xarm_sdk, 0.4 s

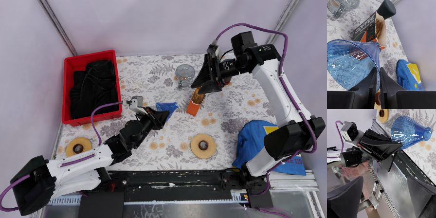R 282 -90 328, 4 89 -46, 20 -46 -86, 69. L 244 30 211, 83 -54 -11, -33 -64 69, 5. Camera -110 27 892, 48 1 -88, -1 -100 -2
right.set_servo_cartesian([281.7, -89.6, 327.9, -118.2, -11.4, 3.6])
right.set_gripper_position(673)
left.set_servo_cartesian([243.6, 30.0, 211.3, 98.7, -45.4, 50.8])
left.set_gripper_position(51)

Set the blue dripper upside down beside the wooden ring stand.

right.set_servo_cartesian([281.3, -89.3, 328.9, -117.9, -11.3, 3.7])
right.set_gripper_position(680)
left.set_servo_cartesian([228.7, 10.5, 277.5, 75.2, -32.7, 61.8])
left.set_gripper_position(0)
